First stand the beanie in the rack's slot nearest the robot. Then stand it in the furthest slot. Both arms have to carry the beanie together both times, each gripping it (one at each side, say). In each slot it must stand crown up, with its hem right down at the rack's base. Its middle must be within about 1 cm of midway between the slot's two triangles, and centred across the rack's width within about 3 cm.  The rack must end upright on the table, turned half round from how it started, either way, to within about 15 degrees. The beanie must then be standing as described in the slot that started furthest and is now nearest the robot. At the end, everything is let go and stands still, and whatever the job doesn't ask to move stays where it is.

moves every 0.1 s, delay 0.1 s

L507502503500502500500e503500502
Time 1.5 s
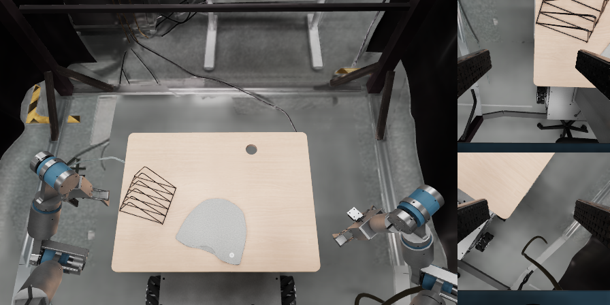C565 R590782317497598520579490560092e631755278 L385790337500600501600500503094e368758291

L529509509499508498500e513500506
L552516516497515497500e523498511
L573521520497520496500e533496516
L589524521498524496500e540493517
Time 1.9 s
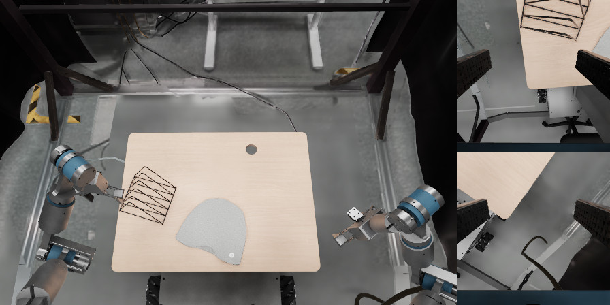C565 R590782317497598520579490560092e631755278 L403797343503600497599497485094e376757295

L596526518499526497500e545490518
L598526512500527498500e548487516
L592524508502526500500e547485514
L580521504503524501500e544484511
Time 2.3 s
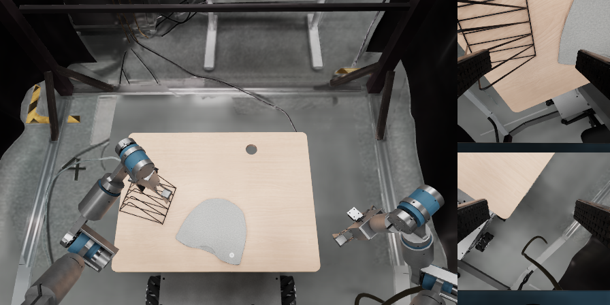C565 R590782317497598520579490560092e631755278 L437808350503600495588495452094e391753301

L566517502503521501500e539485508
L550512501503516502500e531488505
L532505499503509501500e519492502
L515501498501504500500e507498500
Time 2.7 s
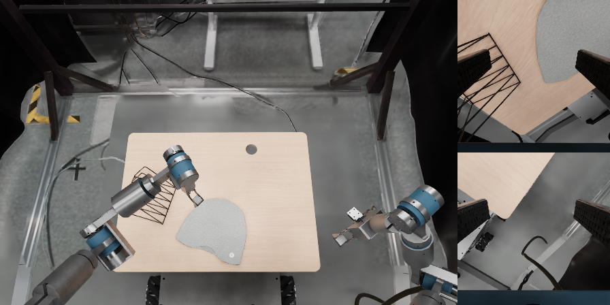C565 R590782317497598520579490560092e631755278 L461815352500600499572499431094e405748305

L507500498
L505499497
L505499497
L505499497
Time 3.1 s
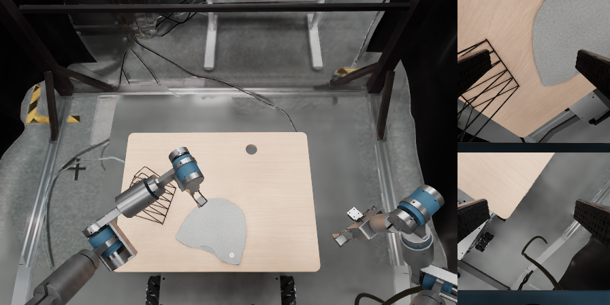C565 R590782317497598520579490560092e630756279 L463815352499600500571500429094e407747305

L505499497
L503500499
L502500499
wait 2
R494503503499501502500e496502502
R476511512497505505500e487507506
R454523521494510509500e473513512
R435535528491514511500e460519514
R421547529488517510500e450520515
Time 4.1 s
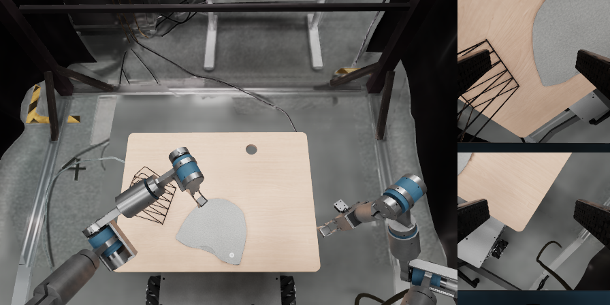C565 R576788324488598514586503551092e622759282 L463815352499600500571500429094e407747305

R415558525487518507500e443520514
R413567518488518502500e438519510
R416571509491516496500e436515507
R424570501494513493500e438511503
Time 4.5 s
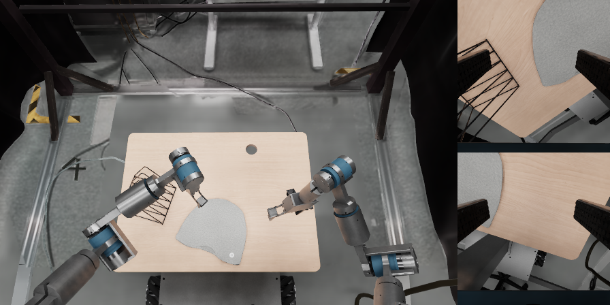C565 R540815334484599500596516522092e599767287 L463815352499600500571500429094e407747305

R438565497498511491500e444507499
R452553495501508491500e451504497
R467537496502505492500e463502496
R480520497502502495500e477500498
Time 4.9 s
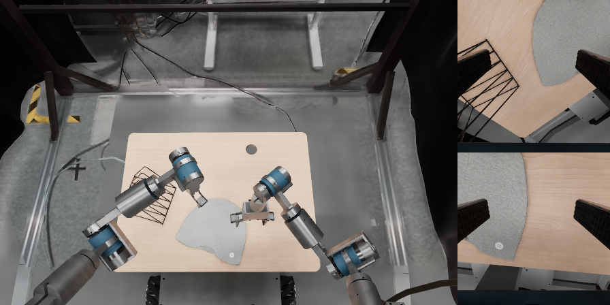C565 R516841332497600499600504506092e577770286 L463815352499600500571500429094e407747305

R493507499e493500499
hold
hold
hold
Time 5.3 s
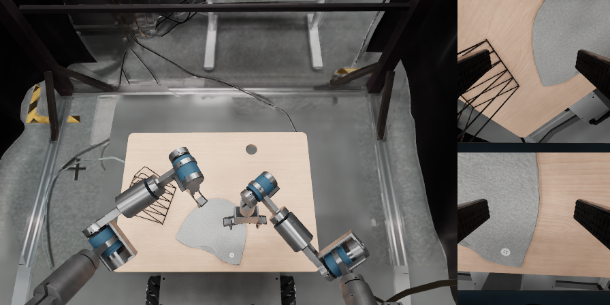C565 R512844331499600500600501505092e572770285 L463815352499600500571500429094e407747305

hold
R500502500500500500483 L500506500500500500481
R500503500500500500483 L500512500500500500481
R501503500500500500489 L500514500500500500487
R501503500 L501514500
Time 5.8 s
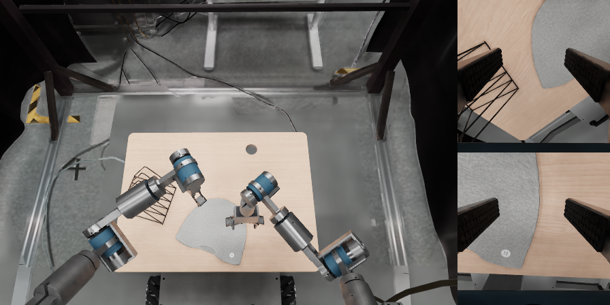C565 R512845332499600501600501505074e572770285 L464817352500600500570500429073e407748305

R500503500 L501514500
R501503500 L500514500e496502500
R501502500 L500510500e496500501
R500502500500500500471 L500510500500500500472
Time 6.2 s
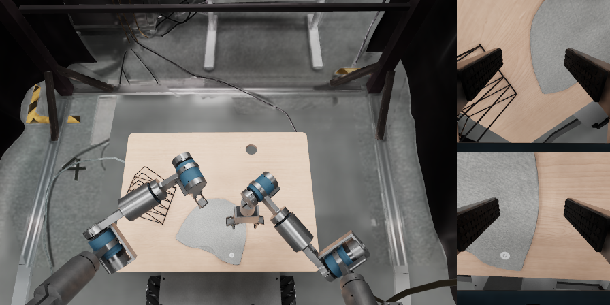C565 R512846332499600501600501505074e572771285 L465823352500600500570500428073e407749304

R500503500500500500471 L501512500500500500472
R501503500500500500481 L500514500500500500482
R501503500 L500514500
R501503501 L500514500
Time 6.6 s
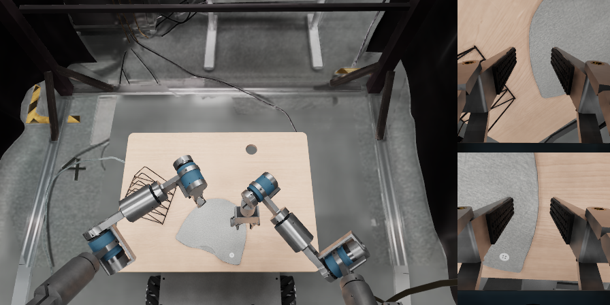C565 R513847332499600501600501504044e573771285 L465829352501600500570500429044e407750303

R500503500 L500514500
R500502500 L500510500
R500502500500500500496 L500510500500500500496
R501503500 L501512500
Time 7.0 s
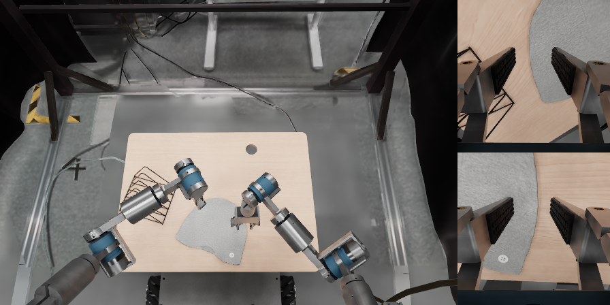C565 R513848332499600501600501504043e573771285 L465834352500600500570500429044e407752302

R501503500 L501514500
R500503500 L500514500
R500503500 L500513500
R500503500 L500512500
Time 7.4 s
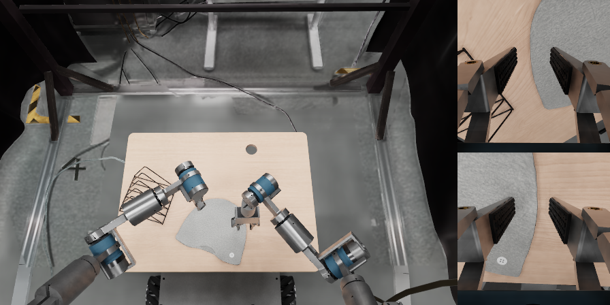C565 R513849332499600501600501504041e573771284 L464839352500600500570500429041e407753301

R501502500 L501510499
L500505500
R500501500 L500505500
R500502500 L500508500e504505495
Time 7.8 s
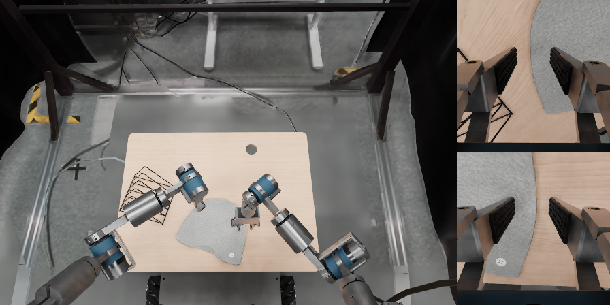C565 R513850332499600501600501504041e573771284 L464843352500600500570500429041e407754300

L500508500e504505495
R500502500 L501507500
L501506500
R500501500 L500505500
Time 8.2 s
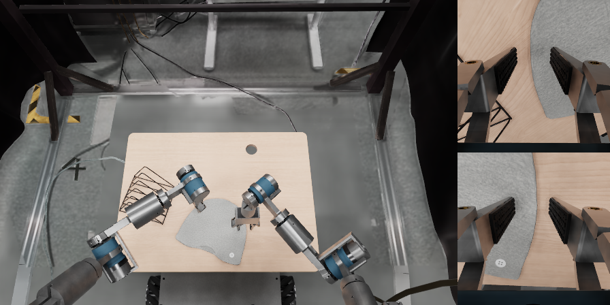C565 R513850332499600501600501504041e573772284 L464846352500600500570500429041e408755299

R500501500 L500505500
R500501500 L500505500
R500501501 L500504500
R500501500 L500504500
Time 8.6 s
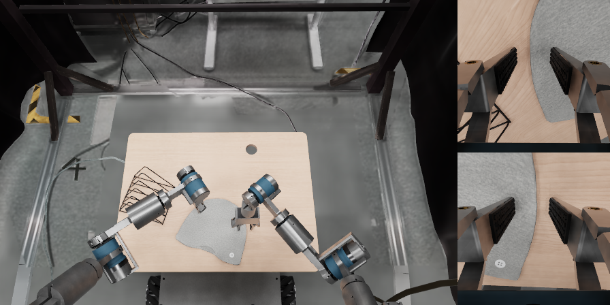C565 R513851332499600501600501504041e573772284 L464848353500600500570500429041e409755299

R500501500 L500504500
L500503500
R500501500 L500502500
L500502500
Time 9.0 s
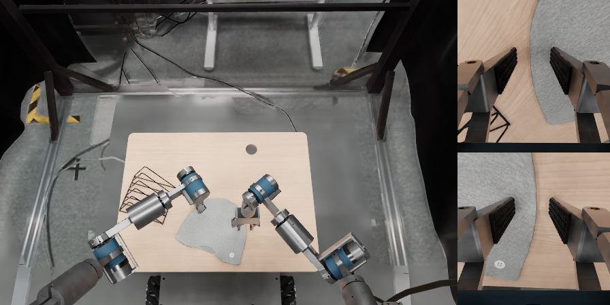C565 R513851332499600501600501504041e573772284 L464850353500600500571500429041e409756299

L500503500
R500501500 L500503500
L500502500
R500501500 L500502500
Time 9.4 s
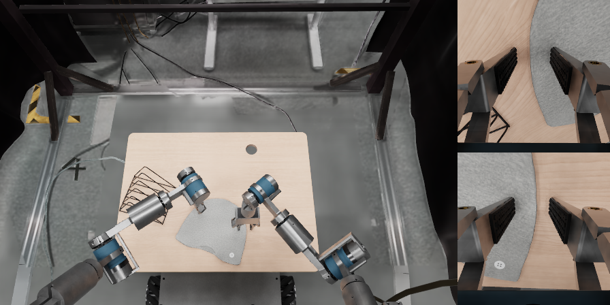C565 R513851332499600501600501504041e573772284 L464851353500600500571500429041e409756298

L500502500
L500502500
R500501500 L500503500
L500503500
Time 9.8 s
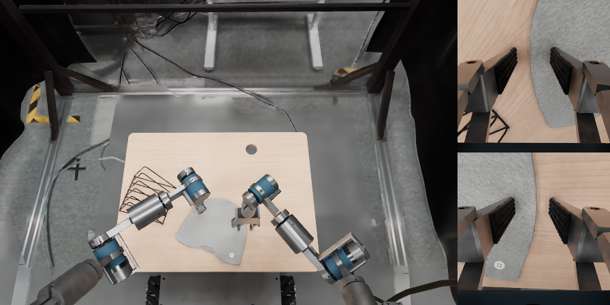C565 R513852332499600501600501504041e573772284 L464852353500600500571500429041e409756298

hold
hold
hold
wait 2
R500501500500500500466 L500501500500499500466
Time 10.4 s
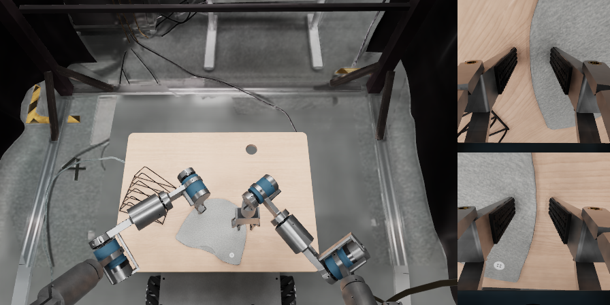C565 R513852332499600501600501504041e573772284 L464852353500600500570500429041e409756298

R500500500500500500466 L500500500500500500466
R500500500499500500480 L500500499500500500479
hold
hold
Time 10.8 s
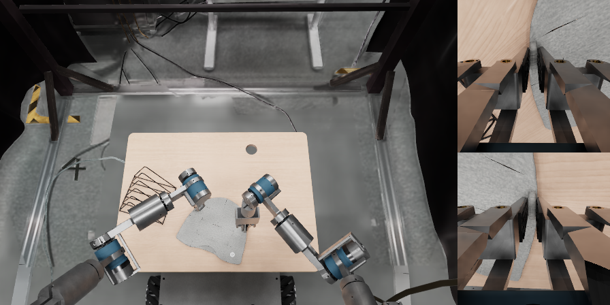C565 R513852332499600500600501505008e573772284 L465852353500600501571500429009e410756298

hold
hold
R500500500500500500492 L500500500500500500492
R500500500500500500492 L500500500500500500492
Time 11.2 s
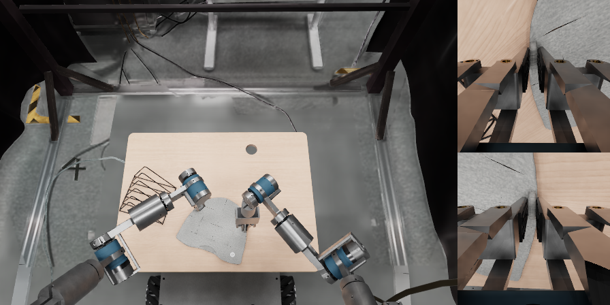C565 R513852332499600500600501505008e573772284 L465852353500600501571500429009e410756298

R500500500500500500492 L500500500500500500492
hold
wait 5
R499495500 L502495500
R497490501 L503490499
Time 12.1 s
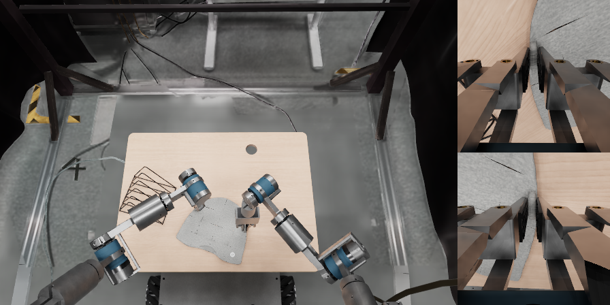C565 R513852332499600500600501505008e573772284 L465852352500600501571500429009e409757298

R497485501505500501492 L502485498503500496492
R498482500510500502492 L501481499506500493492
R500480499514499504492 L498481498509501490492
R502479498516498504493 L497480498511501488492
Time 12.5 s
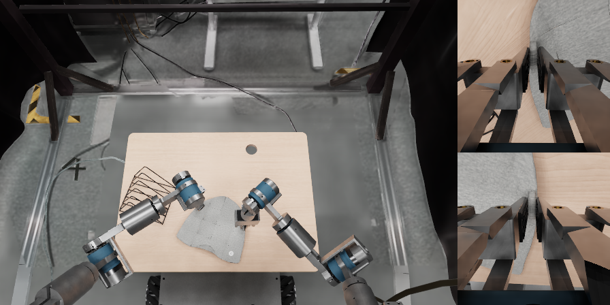C565 R512843333495599514600504505008e578774280 L467843352511599509569499428009e400763293

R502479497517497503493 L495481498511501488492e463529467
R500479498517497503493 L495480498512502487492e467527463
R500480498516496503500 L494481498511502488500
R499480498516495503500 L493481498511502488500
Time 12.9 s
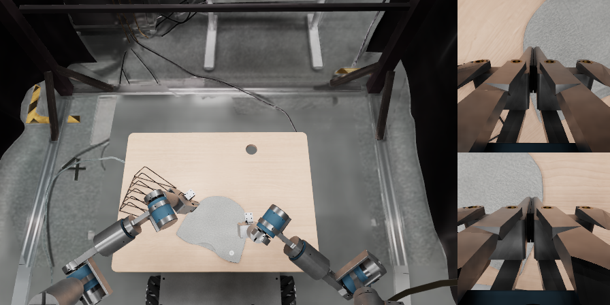C565 R512835332490593535599507510000e587779273 L466835351527593524567499426000e386772282

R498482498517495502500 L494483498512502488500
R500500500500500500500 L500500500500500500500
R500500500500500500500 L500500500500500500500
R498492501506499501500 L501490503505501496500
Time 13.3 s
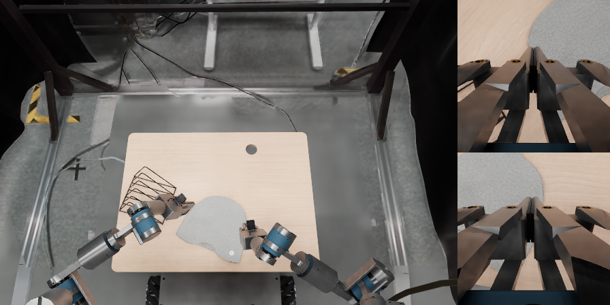C565 R512831332487587547599507514000e592780268 L464831351536588532565501424000e376776274

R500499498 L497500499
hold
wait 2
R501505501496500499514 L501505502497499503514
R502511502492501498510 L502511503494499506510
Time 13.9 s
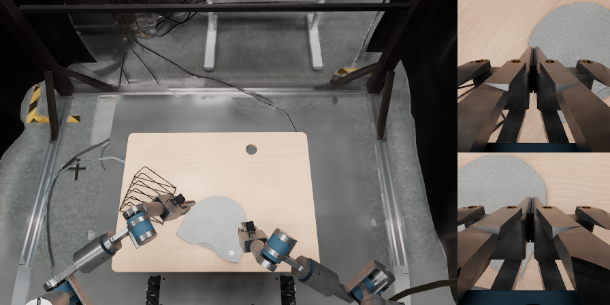C565 R512831331487587548599507515001e592781268 L463831352536587533565502424001e375775273

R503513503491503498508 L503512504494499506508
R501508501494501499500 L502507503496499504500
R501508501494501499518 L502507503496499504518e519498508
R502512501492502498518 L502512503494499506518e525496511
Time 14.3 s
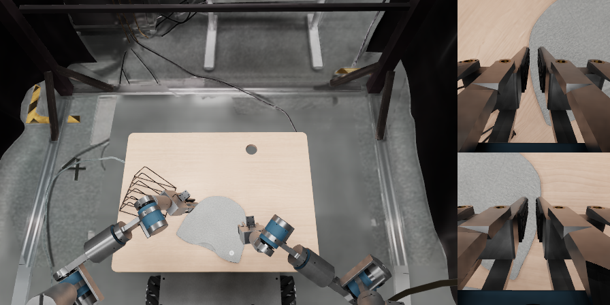C565 R513836332490592538599506511015e589779271 L464836352528592526566501425016e383773280

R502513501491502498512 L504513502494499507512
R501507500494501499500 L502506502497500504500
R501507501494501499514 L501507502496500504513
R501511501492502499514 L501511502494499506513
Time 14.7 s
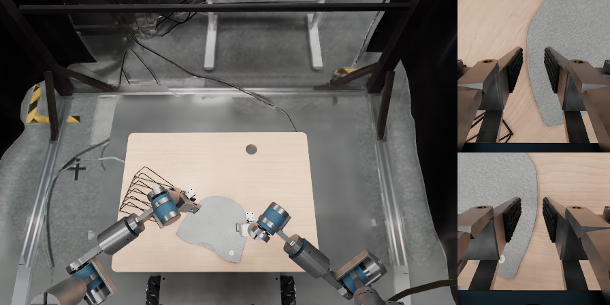C565 R514841332493596527600505509031e585778275 L464841353520596519567501426031e391771285

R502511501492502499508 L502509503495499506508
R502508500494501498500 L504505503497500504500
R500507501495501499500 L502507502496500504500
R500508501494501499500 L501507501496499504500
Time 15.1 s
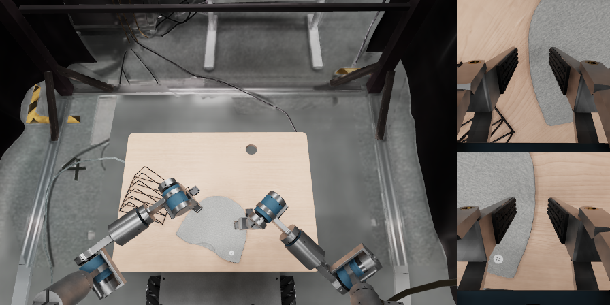C565 R515844333496598519600503506038e582776278 L465844354514598513567500426039e397767289

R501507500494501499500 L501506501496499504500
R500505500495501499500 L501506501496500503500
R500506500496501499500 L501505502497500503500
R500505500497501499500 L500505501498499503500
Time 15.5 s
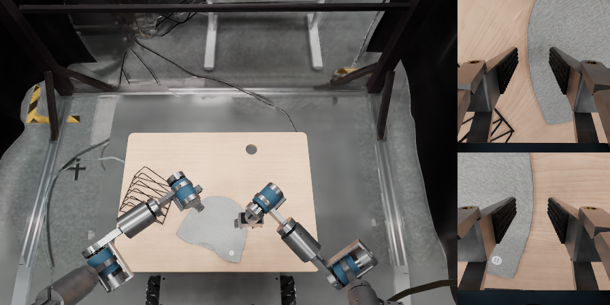C565 R515848333498599510600502503038e578774280 L465847354507600506568500426039e404762293

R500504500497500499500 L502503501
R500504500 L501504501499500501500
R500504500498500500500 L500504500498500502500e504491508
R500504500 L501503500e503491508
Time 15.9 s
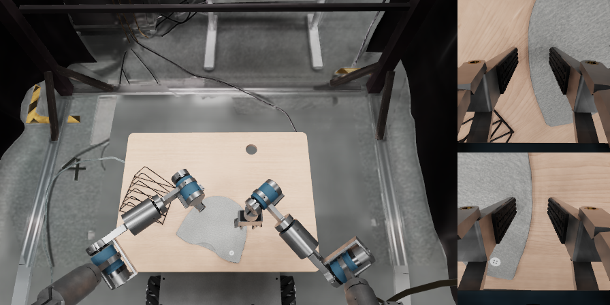C565 R515849333499600507600501503038e577774282 L465849354505600505568500426039e406760295

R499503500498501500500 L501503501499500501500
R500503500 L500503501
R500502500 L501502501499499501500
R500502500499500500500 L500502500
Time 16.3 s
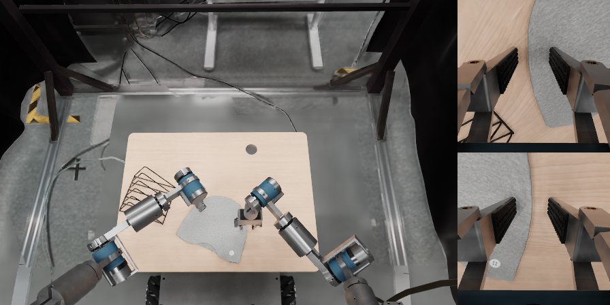C565 R515851333499600505600501502038e576773282 L465851355503600503568500427039e408757297

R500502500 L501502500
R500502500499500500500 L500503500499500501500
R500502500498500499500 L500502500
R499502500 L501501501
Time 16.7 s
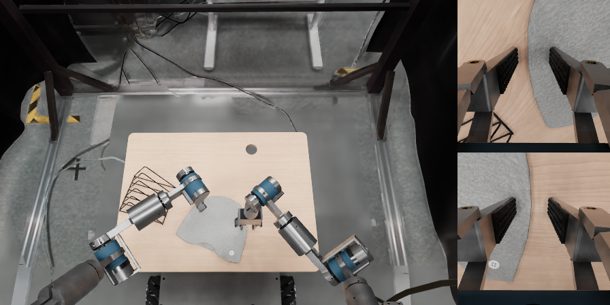C565 R516852333499600503600500502038e575773283 L465851355502600502568500427039e410756298

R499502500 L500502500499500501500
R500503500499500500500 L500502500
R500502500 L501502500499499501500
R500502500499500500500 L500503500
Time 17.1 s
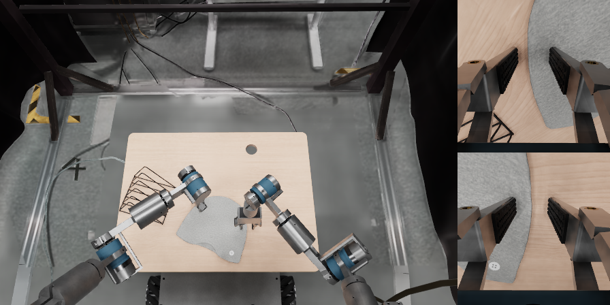C565 R516852333500600502600500501038e574772283 L465852355501600501568500427039e411755298

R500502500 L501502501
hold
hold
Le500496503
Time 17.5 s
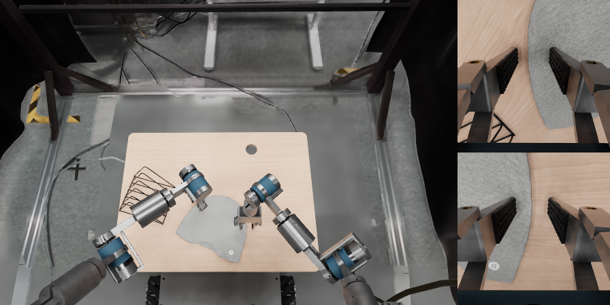C565 R515852334500600501600500501038e574772284 L465852356500600501568500427039e413754299

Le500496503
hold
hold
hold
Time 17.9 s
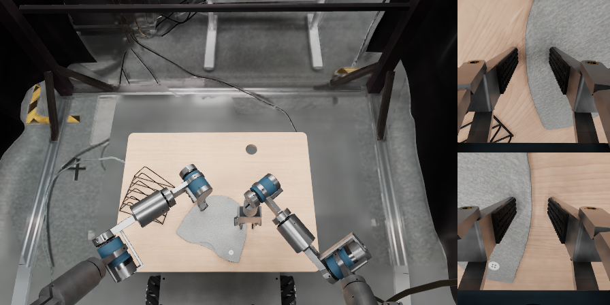C565 R515852334500600501600500501038e574772284 L466852356501600500568500427039e413753300

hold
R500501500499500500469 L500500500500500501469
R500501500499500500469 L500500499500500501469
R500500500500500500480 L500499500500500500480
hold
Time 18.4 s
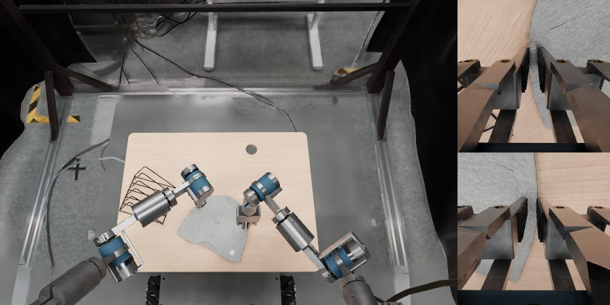C565 R514852334499600500600501502009e573771285 L467852356500600501569500427009e413753300

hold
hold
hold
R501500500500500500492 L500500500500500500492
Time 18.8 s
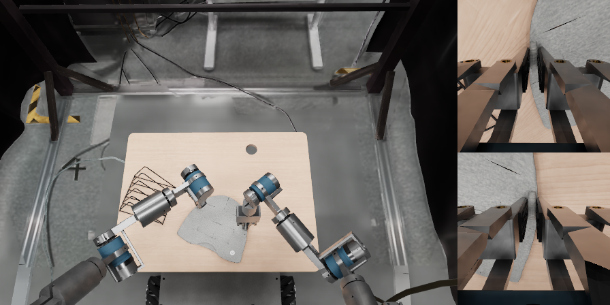C565 R514852334499600500600501502008e573771284 L467852355500600500569500427009e413753300

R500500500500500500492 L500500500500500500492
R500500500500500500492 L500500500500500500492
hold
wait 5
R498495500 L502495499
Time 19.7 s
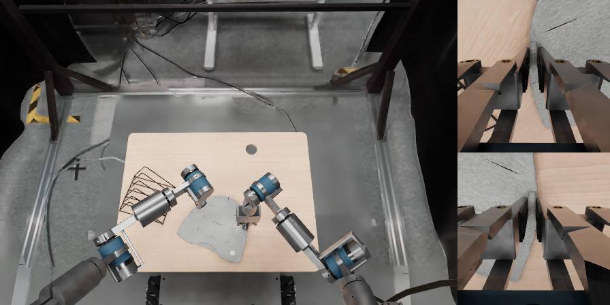C565 R514852334499600500600501502008e573771284 L467852355500600500569500427009e413753300

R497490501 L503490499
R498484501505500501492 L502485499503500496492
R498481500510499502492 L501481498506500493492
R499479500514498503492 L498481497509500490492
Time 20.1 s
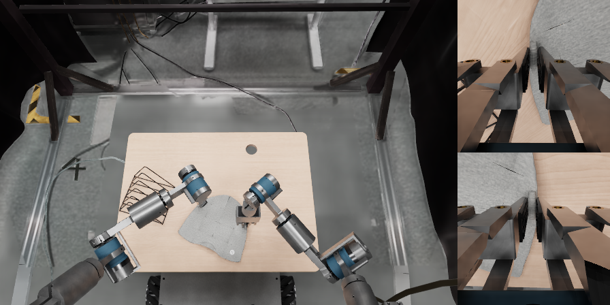C565 R513847334498600506600502502008e575772283 L469846355505600504568499427009e408756298

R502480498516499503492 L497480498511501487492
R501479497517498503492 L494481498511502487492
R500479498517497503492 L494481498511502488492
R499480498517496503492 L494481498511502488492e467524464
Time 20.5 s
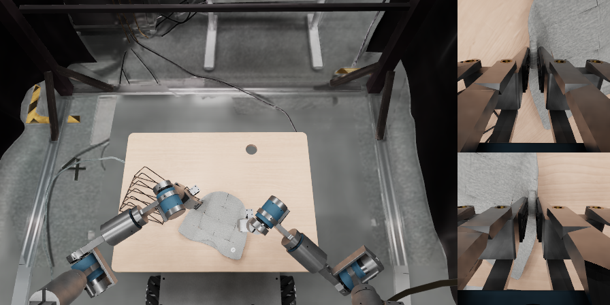C565 R513837334492595530600506506008e585777275 L468837354523595519566499425009e389767288

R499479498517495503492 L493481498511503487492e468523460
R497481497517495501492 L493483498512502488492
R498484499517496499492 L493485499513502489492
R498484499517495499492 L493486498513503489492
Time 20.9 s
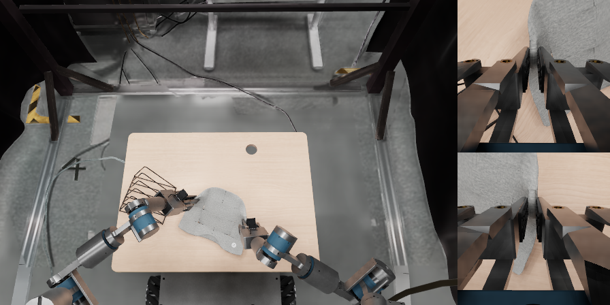C565 R513829333487584553599506514008e594781267 L466828354541584535563502422009e374776272

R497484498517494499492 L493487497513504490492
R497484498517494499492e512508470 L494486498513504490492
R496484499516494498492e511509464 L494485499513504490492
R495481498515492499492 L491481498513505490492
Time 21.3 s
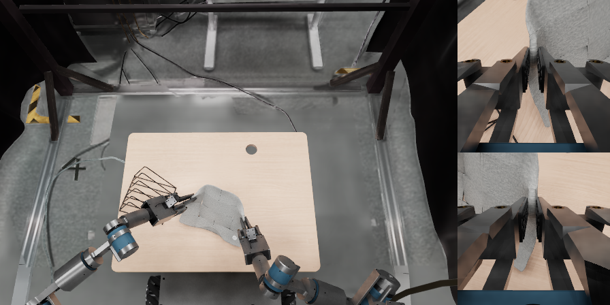C565 R511822333483568571597500523008e600783258 L463821354556567548558509419009e360777257

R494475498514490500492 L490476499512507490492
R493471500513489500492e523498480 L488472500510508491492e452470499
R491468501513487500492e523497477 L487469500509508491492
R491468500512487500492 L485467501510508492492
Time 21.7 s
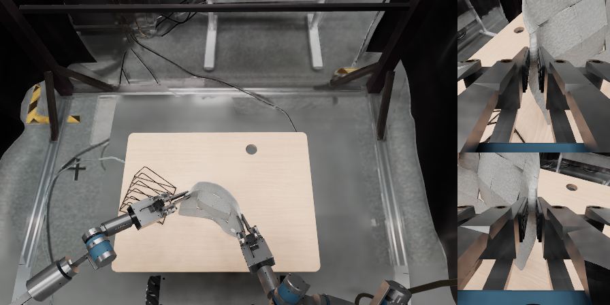C565 R507809332468550581591493541008e608783246 L458808354572547551550517415009e339764252

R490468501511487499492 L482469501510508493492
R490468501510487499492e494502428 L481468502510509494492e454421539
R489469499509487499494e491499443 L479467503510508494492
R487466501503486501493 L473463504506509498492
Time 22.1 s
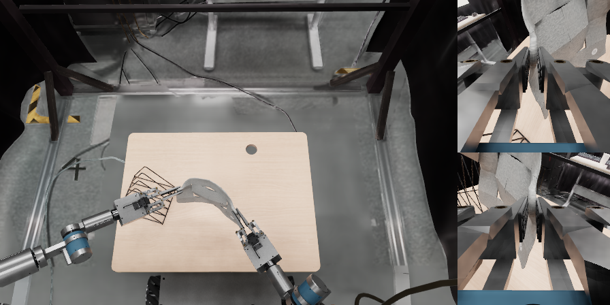C565 R502794333452537580580480557008e609783228 L451794354583531547540526412009e322739262

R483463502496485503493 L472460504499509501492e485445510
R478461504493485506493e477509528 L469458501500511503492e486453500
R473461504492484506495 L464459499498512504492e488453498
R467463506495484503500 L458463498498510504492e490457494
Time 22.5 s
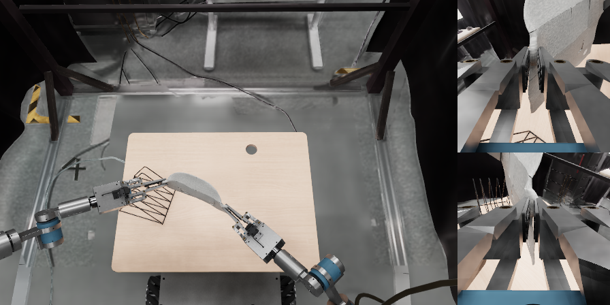C565 R494780333435539565567487574003e601784229 L442780354588531537531521407009e316719267

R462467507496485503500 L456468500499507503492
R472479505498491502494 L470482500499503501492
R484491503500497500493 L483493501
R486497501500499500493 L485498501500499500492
